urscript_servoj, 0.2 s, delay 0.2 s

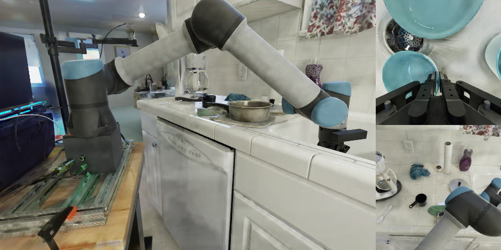R joints -198 -22 61 -135 -89 78, 824 -122 -157, 10 -1 -99, -99 10 -10, 6. Camera 232 -642 184, 14 95 -28, 99 -15 -2
servoj([-3.4585, -0.3886, 1.0723, -2.3536, -1.5461, 1.3579])
rq_move(238)

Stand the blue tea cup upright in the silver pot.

servoj([-3.4589, -0.4512, 1.0969, -2.3160, -1.5460, 1.3575])
rq_move(255)
